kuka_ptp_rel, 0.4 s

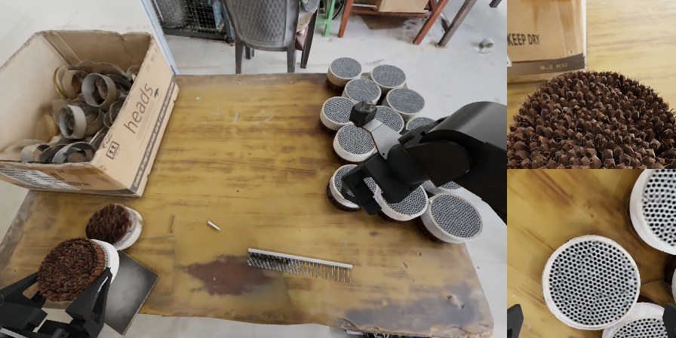R joints -56 18 48 -36 -43 27 64, 617 -197 85, 20 16 -97, 62 -78 0, 98. L joints -4 -16 -5 98 13 2 -26, 442 255 92, 91 -6 -42, -8 -100 -4, 76. Camera 444 -28 443, 46 8 -89, 6 -100 -6

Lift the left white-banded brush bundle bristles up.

R: PTP_REL {A1 -0.51, A2 -0.42, A3 0.04, A4 1.42, A5 0.15, A6 0.47, A7 -0.06}
R: GRIP(100.0)
L: PTP_REL {A1 9.07, A2 6.85, A3 1.46, A4 -10.45, A5 -6.89, A6 8.77, A7 0.73}
L: GRIP(59.9)
